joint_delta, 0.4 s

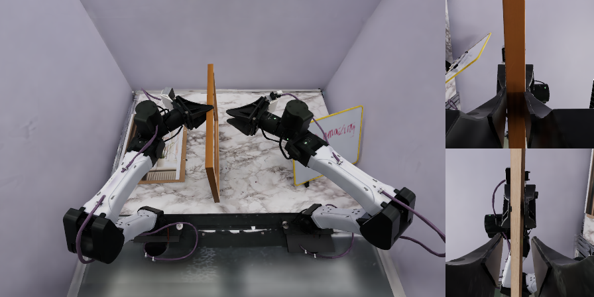R joints 35 72 60 10 -22 90, 280 8 376, 55 84 -2, -3 -1 -100, 37. L joints -16 67 53 16 37 -95, 309 84 371, 61 -79 2, 3 5 100, 20. Camera -112 42 853, 49 -1 -87, -1 -100 0

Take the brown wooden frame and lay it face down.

R551546538502553505501 L500501500500501500480
